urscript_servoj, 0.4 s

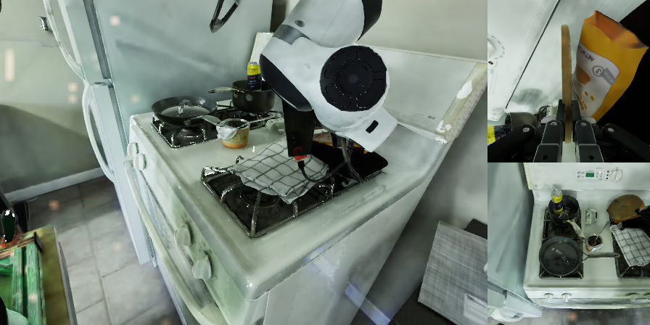R joints -5 19 -9 -110 96 140 -48, 744 -73 127, 76 45 -47, -22 -50 -84, 10. Camera 231 -365 341, 53 66 -53, 79 -61 4
servoj([-0.0786, 0.3346, -0.1642, -1.9174, 1.6698, 2.4419, -0.8343])
rq_move(226)

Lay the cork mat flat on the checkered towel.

servoj([-0.1549, 0.2157, -0.2009, -2.0192, 1.5198, 2.2411, -0.7566])
rq_move(255)
